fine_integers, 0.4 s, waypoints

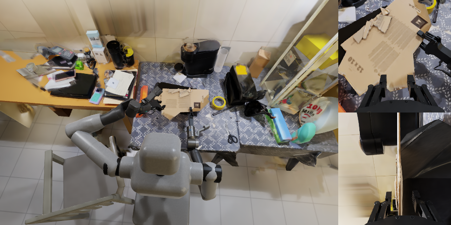R 504 -167 123, 100 6 2, 2 4 -100, 34. L 436 35 298, 53 -55 -64, -72 -69 0, 33. Camera -170 -33 1336, 47 2 -88, 6 -100 1
50380,-16661,12258,-11979,11644,-11440,3442,43572,3471,29758,23744,-10131,11106,3308

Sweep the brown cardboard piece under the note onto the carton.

45217,-17696,12730,-11990,11585,-11453,3576,43591,3480,29742,23746,-10140,11079,3448
